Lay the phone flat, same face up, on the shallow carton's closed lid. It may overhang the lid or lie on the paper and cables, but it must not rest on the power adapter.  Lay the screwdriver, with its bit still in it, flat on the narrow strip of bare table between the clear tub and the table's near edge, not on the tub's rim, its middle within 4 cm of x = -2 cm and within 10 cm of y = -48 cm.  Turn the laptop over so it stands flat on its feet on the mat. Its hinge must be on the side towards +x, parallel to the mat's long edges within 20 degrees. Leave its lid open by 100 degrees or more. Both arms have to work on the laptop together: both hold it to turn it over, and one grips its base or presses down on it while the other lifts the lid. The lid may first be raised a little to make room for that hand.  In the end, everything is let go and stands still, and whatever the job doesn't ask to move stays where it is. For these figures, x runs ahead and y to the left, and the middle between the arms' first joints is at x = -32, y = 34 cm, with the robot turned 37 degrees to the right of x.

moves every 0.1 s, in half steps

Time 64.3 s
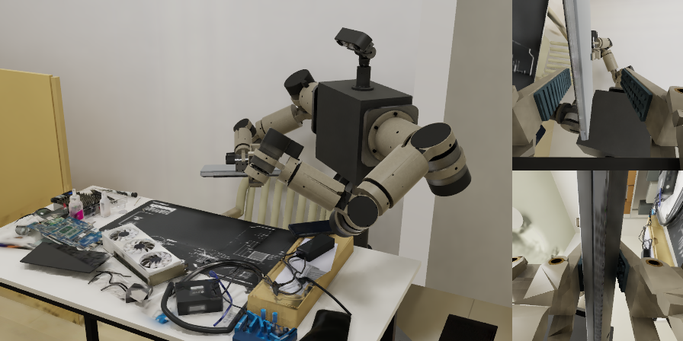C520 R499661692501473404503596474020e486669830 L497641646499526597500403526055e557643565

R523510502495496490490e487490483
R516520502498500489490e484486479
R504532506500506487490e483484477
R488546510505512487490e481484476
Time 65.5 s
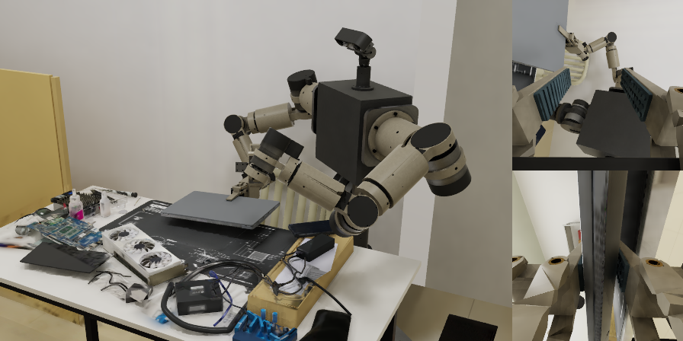C520 R475698709457497410503600495020e477660818 L497641646499526597500403526055e557643565

R471530528512512507490e495494496
R488512510506504502490e498498499
R497504503
hold
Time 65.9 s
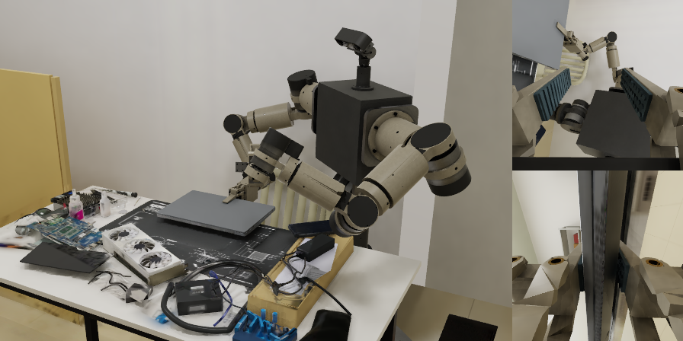C520 R472702712453500412501600500020e476660818 L497641646499526597500403526055e557643565

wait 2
R497508501 L502508505498502506500
R500514500 L504518512495502509500
R501516498500502500490e518528520 L503522514494502511494
R500516500e522532527 L504524512494502511494
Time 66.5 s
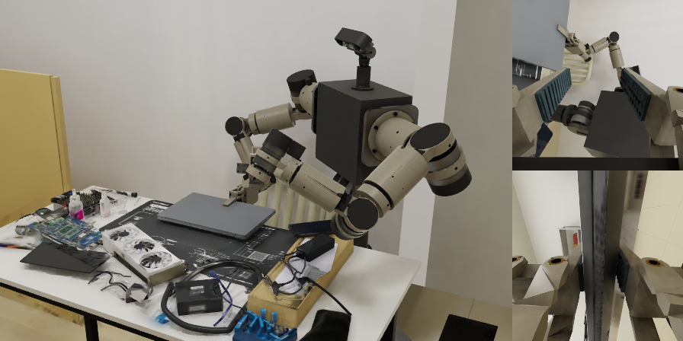C520 R472704712452500412500600500020e478663819 L498644649498529596506405529052e557645565

R497512503 L506522513496502511492
R500510500 L505522515496502511500
R500508500500502500514e517520519 L505524515494500511494
R500508500500502500512e520522527 L505524515494500511500
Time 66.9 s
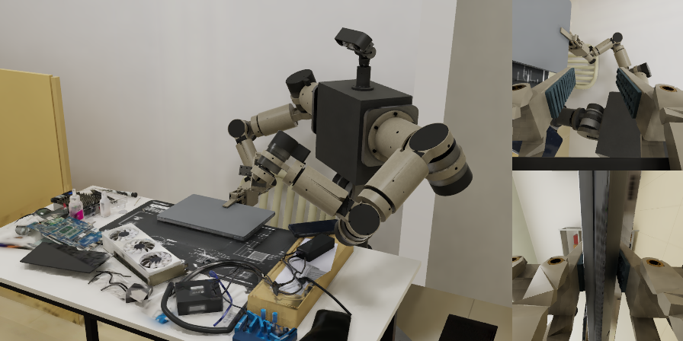C520 R472705712451499413500600499026e481666822 L499649652496533594514407533045e559648565

R499506504500500500510 L506522513495502509494e502522507
R499506502 L506522513497502509500e501522509
R503504510503502499500 L505522515496502511494
R508504518503504499500e521518531 L505524515494502511500
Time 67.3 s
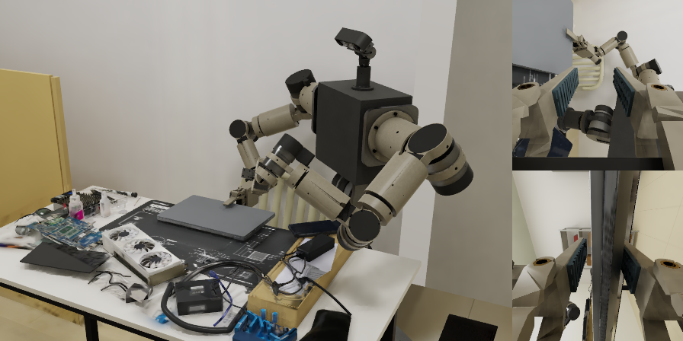C520 R472705712451499413500600499031e482667824 L500653654495535593520409536039e559652566

R510504521e527522536 L505522515494502511494
R509506522500504500500 L506522513496502511500
R511506521500506500500 L506522513496502511494
R511506521 L505522515494502511500
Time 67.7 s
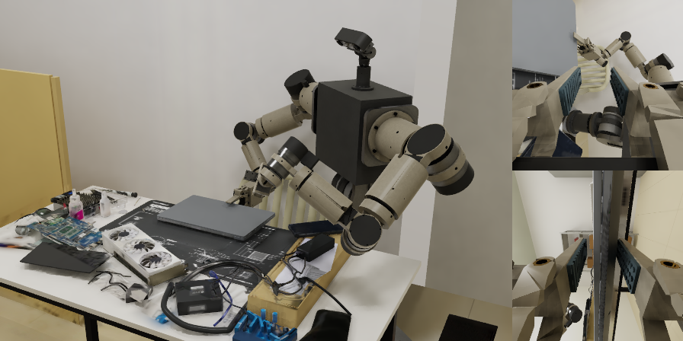C520 R474706717448499415500600499031e487671830 L501659658493539592529413539032e561655566

R510504521501504498500 L505522515494502511494
R510504521 L505524515497502509500
R512506519503504499500 L505524515497502509494
R510506521e518512520 L506522513494500511500
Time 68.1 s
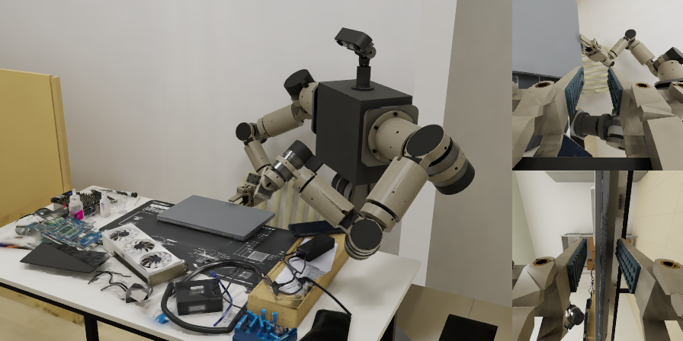C520 R476706721446500416500600499031e488672833 L502663661490541590536417542026e562659567

R506504513500502500476e513508516 L506522513494500511494
R501504504500502500476 L505522515494502511500
R502504501503500499484 L505522515496502511494
R502502501503500499491 L505522515496502511500
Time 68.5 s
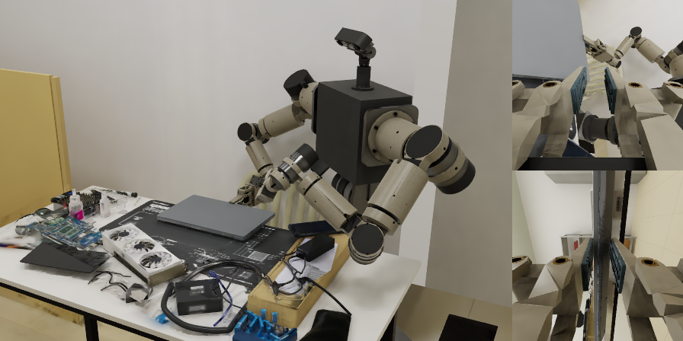C520 R477706723445500416500600500017e490673835 L503668664488544589543422545019e563661567

R499494496500500500491 L506524513494502511494
R496486492500500500491 L506522513495502509500
R492488486 L505522515495502509494
R488496481 L505522515496502511500
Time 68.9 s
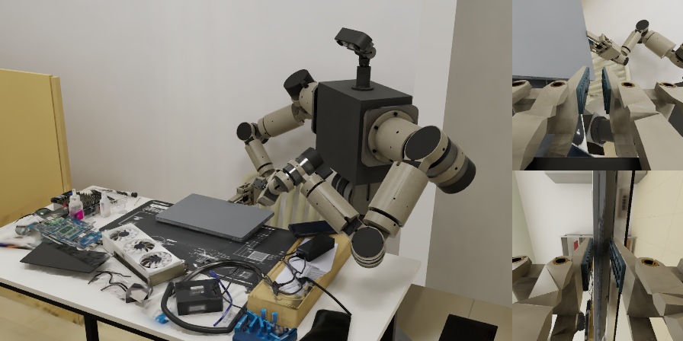C520 R476704721445500417500600500017e489673834 L504672666486547587548426547014e564664568

R489498479 L505522515496502511495
R489498479 L505524515494502511500e506504496
R489500479 L506522513494502511500e506504496
R489500477e502506490 L506522513494502511500
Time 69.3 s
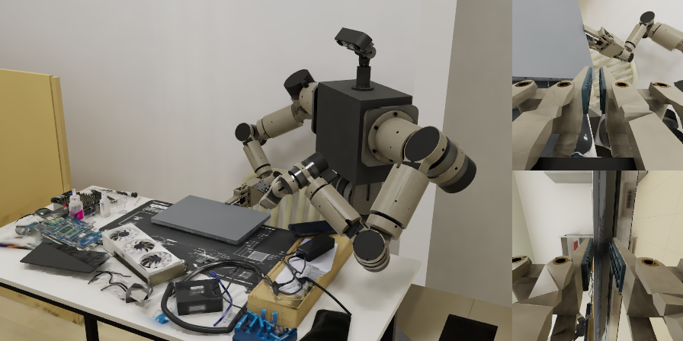C520 R473704716445500416500600500017e488673830 L505678670482549585555433550008e566666568

R489500477e503506491 L505522515497502509500
R489498479 L504522512497502509500
R489498479 L503522510495502507492
R489500479 L503520510496500505492
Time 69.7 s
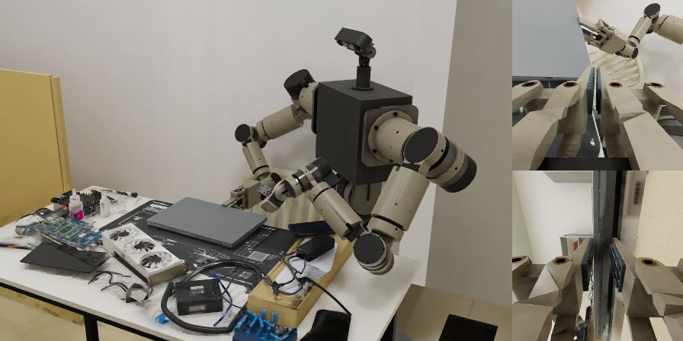C520 R471704711445500417500600500017e487673828 L505682672480550584559438551001e567669569

R495496490500500500514 L500518506
R500492500500500500509 L501516504499500502500
R505494508503490499512 L499516502
R509494512505480498500 L497516501
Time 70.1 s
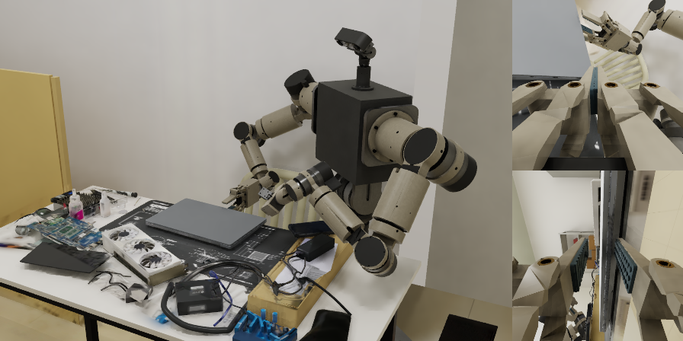C520 R471702711450501414501600501029e486671829 L505686673479550584560439552000e568671570

R505494515508488496500e499474549 L497514501e503518514
R503494516510498495500e512492543 L497514501e505518515
R502494507511500493500 L497512503
R497494497510500495500 L497514501
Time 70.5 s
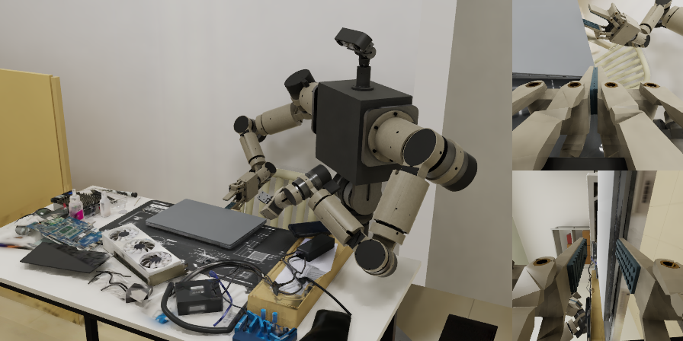C520 R472701713453509412504600508031e486667836 L505689673479550584560439552000e569674572

R496496492 L497512501
R496498492e512512507 L499510502
R496500492e516516510 L499508502
R496500494 L498508499
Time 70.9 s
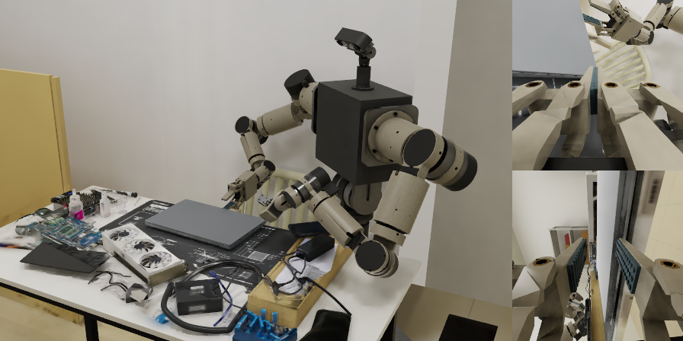C520 R471700711453510412505599509031e487668837 L504691674479551584560439552000e569675572

R496492492 L498508499
R497482490 L499506502e502512511
R497476490 L499506502e502512511
R496476492e510506508 L499506502
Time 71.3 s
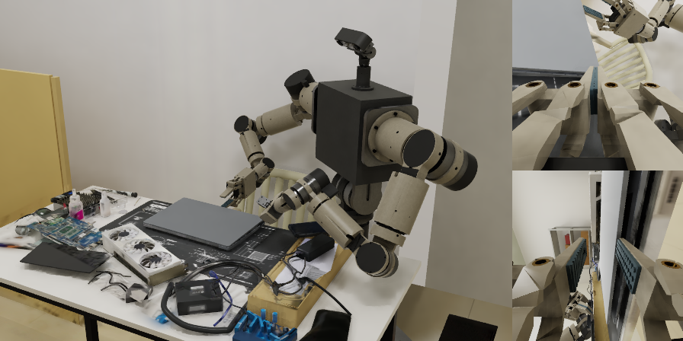C520 R470697710453510413505599509032e486667836 L504692674479551584560439552000e570676574

R496476492e511510510 L498506499
R496476492 L498504499
R505486504497500501500 L500504500
R512496515492500504500 L499506502
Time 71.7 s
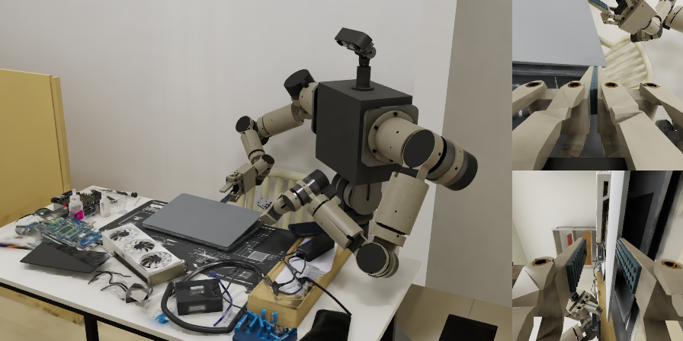C520 R470692709452507412504600507032e488669838 L504693674479550584560439552000e570677574

R507516511492500504500 L497506501
R501528503495500502500 L498504499
R502522501e513516500
R499510491497498501500e506512496 L500502500
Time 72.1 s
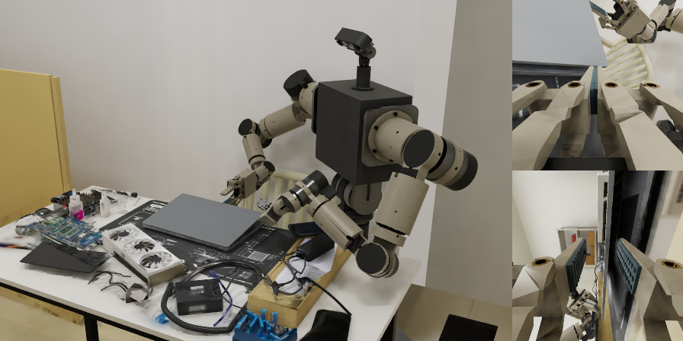C520 R470695710452503412502600502032e491672838 L504694674479550584560439552000e570677574

R494502483 L500504500
R490494479497500503500 L500506500
R490488479 L499506502
R494484487
